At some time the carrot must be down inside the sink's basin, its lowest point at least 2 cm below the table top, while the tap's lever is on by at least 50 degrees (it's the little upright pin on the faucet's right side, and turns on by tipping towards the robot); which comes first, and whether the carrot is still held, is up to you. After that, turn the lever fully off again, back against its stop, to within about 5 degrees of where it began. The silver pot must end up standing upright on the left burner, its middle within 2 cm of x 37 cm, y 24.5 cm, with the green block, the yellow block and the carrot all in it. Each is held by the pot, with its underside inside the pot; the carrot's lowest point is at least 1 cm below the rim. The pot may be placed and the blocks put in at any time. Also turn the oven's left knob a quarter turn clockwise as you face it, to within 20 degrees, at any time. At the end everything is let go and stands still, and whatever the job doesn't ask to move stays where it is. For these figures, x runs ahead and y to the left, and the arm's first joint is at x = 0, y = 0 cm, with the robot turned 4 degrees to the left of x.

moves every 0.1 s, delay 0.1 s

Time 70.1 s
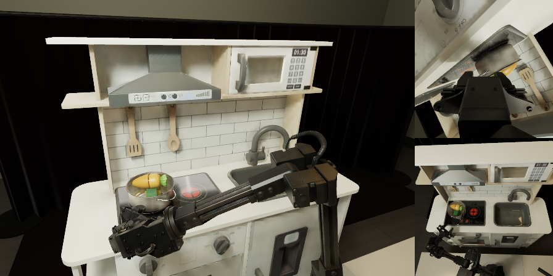C522 R466590355492545589586548483031

R504514474513490489500
R504520479513490488500
R504522482514490488500
R503525488514490489500
R502527491513490489500
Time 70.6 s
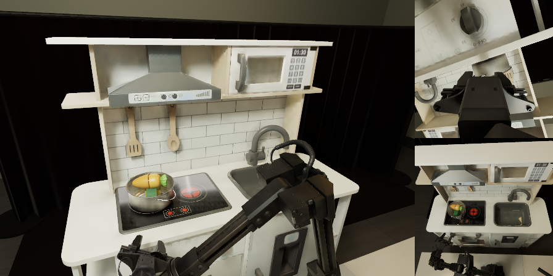C522 R467600344481526595594534509031

R502530495514491488500
R502532498514491488500
R502533500514490488500
R502531500513491489500
R502522501509495492500
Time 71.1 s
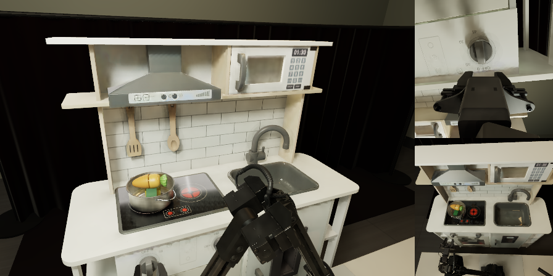C522 R467615342467510594594513531031

R501514506506498495500
R498508511505499497500
R498507513504500497500
R499506513504501498500
R501503509
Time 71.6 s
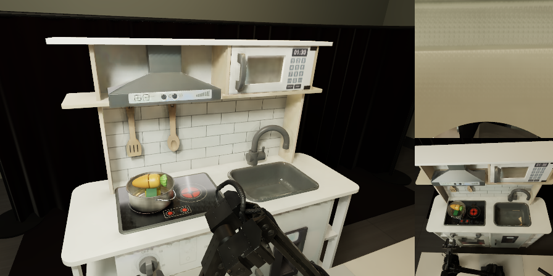C522 R466621344463506593593505537031

R499501507
R498500508501501500500
R497500509
R497500510
R497500510500501500500
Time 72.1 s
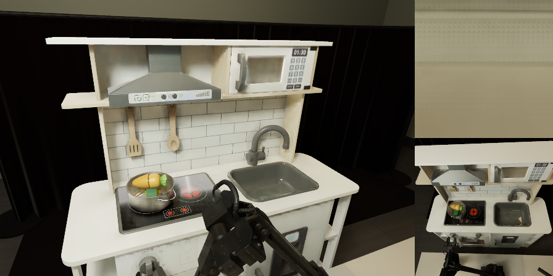C522 R465621347463505593593503537031

R498500507
R498499504500502500469
R498499502500501500469
R499499502500501501483
R499499502500501501488
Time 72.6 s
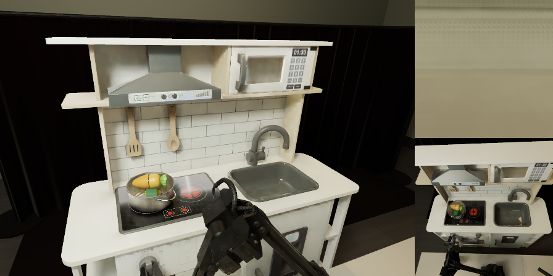C522 R465621348463504593593503537013

R499499502500501500488
R499499501500501500488
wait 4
R499500501492501522490
R499500501484501543490
R500500500481500549490
R500500501481501549490
R500500501482501549490
